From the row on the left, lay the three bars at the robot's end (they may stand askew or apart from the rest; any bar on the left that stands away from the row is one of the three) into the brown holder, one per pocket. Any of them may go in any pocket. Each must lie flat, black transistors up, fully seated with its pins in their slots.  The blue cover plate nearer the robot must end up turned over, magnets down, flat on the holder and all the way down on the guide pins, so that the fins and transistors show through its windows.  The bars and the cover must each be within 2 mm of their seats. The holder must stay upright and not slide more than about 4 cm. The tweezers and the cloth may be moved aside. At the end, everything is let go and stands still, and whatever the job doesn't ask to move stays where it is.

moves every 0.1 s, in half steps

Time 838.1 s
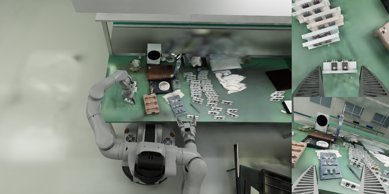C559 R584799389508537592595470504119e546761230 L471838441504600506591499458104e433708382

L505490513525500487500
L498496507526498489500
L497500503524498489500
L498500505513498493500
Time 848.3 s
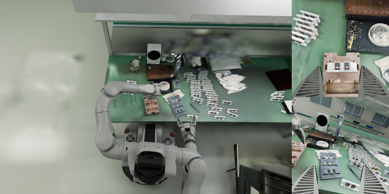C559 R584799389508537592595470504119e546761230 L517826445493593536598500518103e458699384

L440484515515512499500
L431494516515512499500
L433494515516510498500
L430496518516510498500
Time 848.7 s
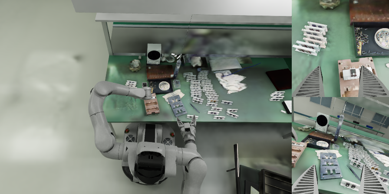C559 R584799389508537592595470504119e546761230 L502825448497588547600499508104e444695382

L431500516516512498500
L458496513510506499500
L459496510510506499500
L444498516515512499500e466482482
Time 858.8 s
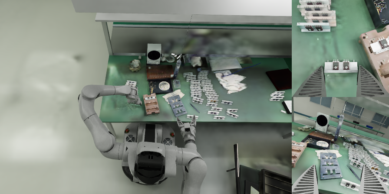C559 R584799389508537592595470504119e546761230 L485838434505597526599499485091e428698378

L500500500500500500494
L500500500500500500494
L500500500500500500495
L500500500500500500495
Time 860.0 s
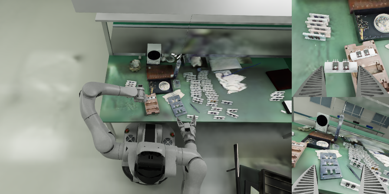C559 R584799389508537592595470504119e546761230 L498821434502593538600498499089e433689377

L561506487511486496500
L561508487509486497500e568504518
L560510485509486497500e576504517
L559504492512486498500
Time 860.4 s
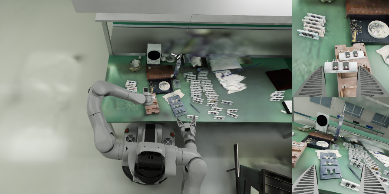C559 R584799389508537592595470504119e546761230 L510822433500589545599495509089e445691381

L537504491508492497500
L530508489506494498500
L532506495506492498500e552504503
L536506494506494498500e556502501
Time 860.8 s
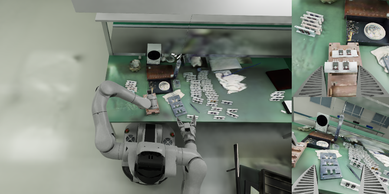C559 R584799389508537592595470504119e546761230 L516823431498587549599494514089e453693382

L527502499506494498500
L517500500
L509508497
L508512497502498499500
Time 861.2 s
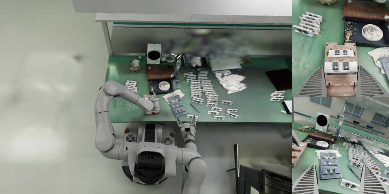C559 R584799389508537592595470504119e546761230 L519823431498586551598493517089e459694382

L508512499e523506500
L508512499502498499500e521504499
L509508501
L507508502502498499500
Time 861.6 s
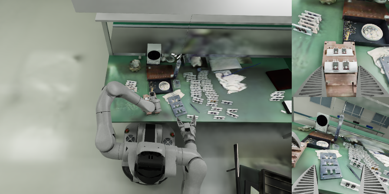C559 R584799389508537592595470504119e546761230 L521825431497585552598492517089e462695383

L504510499
L502508499
L502504499
hold
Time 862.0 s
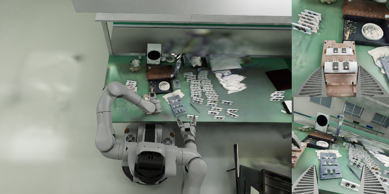C559 R584799389508537592595470504119e546761230 L521826431497585552598493518089e463695383

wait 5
L501502502
hold
L501506502
L500508500
L500508500
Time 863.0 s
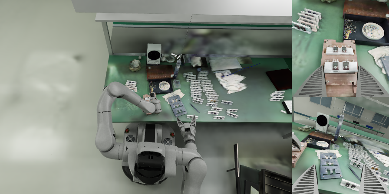C559 R584799389508537592595470504119e546761230 L521827431497585552598492518089e464696383

L500506500
L498504501
L496504499
L495502498
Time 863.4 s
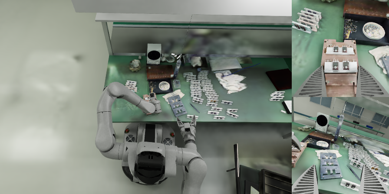C559 R584799389508537592595470504119e546761230 L521828431497585552598492518089e464697383

L495502498498500501500
hold
L497502499496500501500
L499502498494500502500
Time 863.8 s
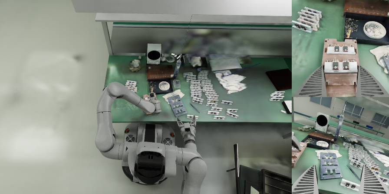C559 R584799389508537592595470504119e546761230 L520828431497586551598493518089e463697383

L499504498492500503500
L497504499492500503500
L497504499492500503500
L499502496492500503500
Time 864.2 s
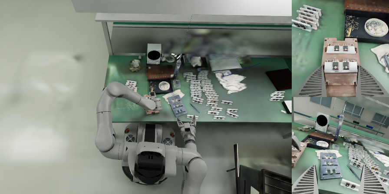C559 R584799389508537592595470504119e546761230 L520829431495588547598495518089e463697383

L501502496491500503500
L501502496490500501500
L501504497490502501500
L499504498488500502500
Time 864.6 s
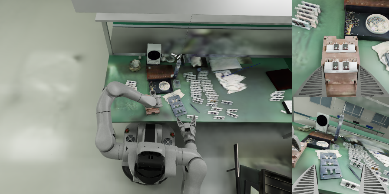C559 R584799389508537592595470504119e546761230 L521830431494591541598498518089e462696383

L499502498488500502500
L499504498492500501500e485514505
L499504498492500501500e485516505
L497506497494500500514
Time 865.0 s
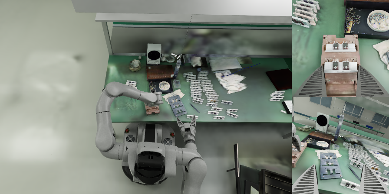C559 R584799389508537592595470504119e546761230 L521830431494593536598500518092e460698384

L497502497497500499510
hold
L501500496
L502500499
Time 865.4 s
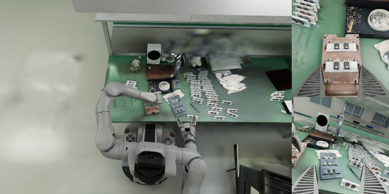C559 R584799389508537592595470504119e546761230 L520830430494593535598500518099e459698384

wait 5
L496478501500500500506
L495454504501500502506
L469462521509506501500
L446478538515512501500
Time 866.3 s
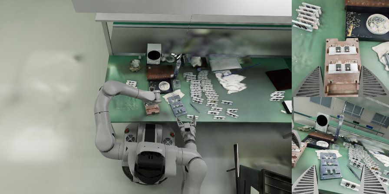C559 R584799389508537592595470504119e546761230 L517825432495592538599499515103e456694382

L442490535513510500500
L446490538513508500500
L440496540515510501500
L439498539515510501500
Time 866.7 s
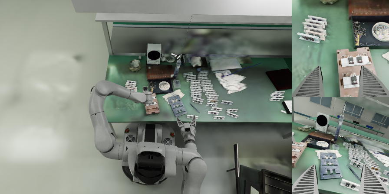C559 R584799389508537592595470504119e546761230 L506825439497589546600499509103e448691381

L439498539515510499500
L439496543516510498500
L440496540515510499500
L442494540515510499500
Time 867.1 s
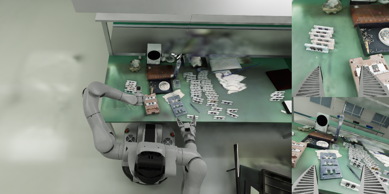C559 R584799389508537592595470504119e546761230 L494826446501584554600498501103e439691380

L440496540515510501500e470492487
L441496538515510501500e473496489
L445494543516510498500
L446498538515508499500
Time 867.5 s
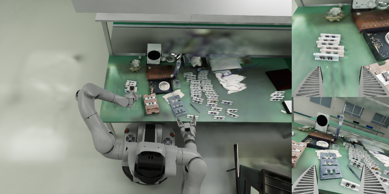C559 R584799389508537592595470504119e546761230 L480828454507578563600499491103e431692377

L453498534513506500500
L464496530510506499500
L478496521506502500500e469516490
L481496519506502500500e469520492
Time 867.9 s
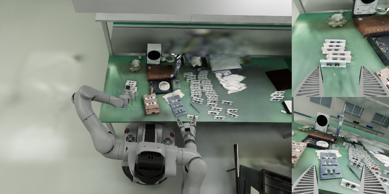C559 R584799389508537592595470504119e546761230 L475827459509574567599499487103e426694376

L476510511
L477512508503502501500
L484508508
L486506507504502501500e476520493
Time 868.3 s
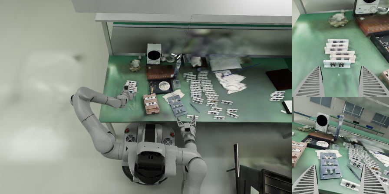C559 R584799389508537592595470504119e546761230 L471829460510573568599499486103e423696375

L488502508e471522491
L482508504
L485506505503502501500
L490504508
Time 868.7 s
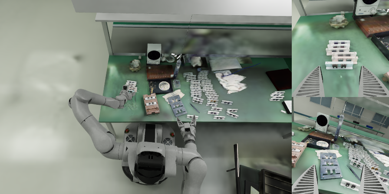C559 R584799389508537592595470504119e546761230 L470829461511571569599499485103e420699374

L491504505
L495500504e487510494
Le487510494
L494502500
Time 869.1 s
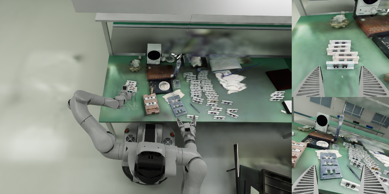C559 R584799389508537592595470504119e546761230 L469830462511571569599499484103e418701374

hold
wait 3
L502516518
L504532535
L506540528
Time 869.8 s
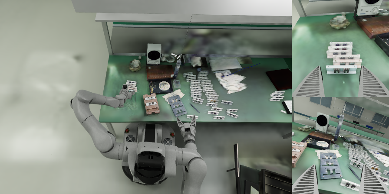C559 R584799389508537592595470504119e547761230 L469833467511570570599500484103e420703376

L505536520
Re517500494 L505528513
Re519500493 L503522509e504522505
L503512503499500498495e498514501
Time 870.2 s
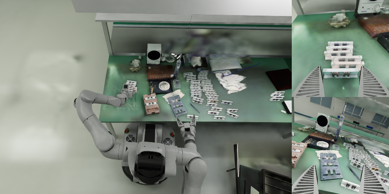C559 R583799389507537593595470504119e548761229 L470837470511570570599500484103e423707378

L499510496500500500495
L499504498500500500494
L499502498500500500494
L499502498500500500494
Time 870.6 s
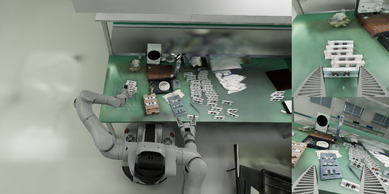C559 R584799389508537593595470504119e548761229 L470837470511570570599500484095e423708378

L499502498500500500494
L499502498500500500495
L499502498500500500495
R498506518494488502495 L500502494500500500507
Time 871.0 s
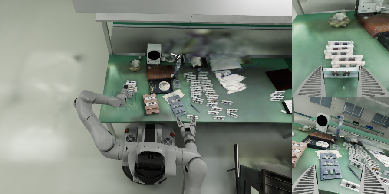C559 R584800389506539592595470506118e551763231 L470837470511570570599500484095e423708378

R493510534490474501495 L499500490
R489500553492468501494 L499500490
R489500559490466501494 L499500490
R492504560490464501494 L498486477496500499500
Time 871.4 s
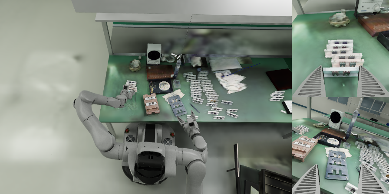C559 R582803397485547587592474530107e568782246 L469837468511571570599500484095e422706377

R492502562490464501494 L501472466492500501500
R492502560490464501494 L509462454484500502500
R494502560490464501494 L517460445476500504500
R501498538496480499494 L512470468484500503500
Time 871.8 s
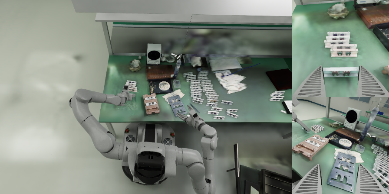C559 R580806406464554576582479553097e591791269 L470833458509579560599500485095e420698374

R505498538495480498494 L521480476482502502500e502476493
R494508543488468502494 L526496459470500504500e515476501
R497506556487464500494 L524498453464500506500
R498502560489464500494e605452605 L526496453464502506500
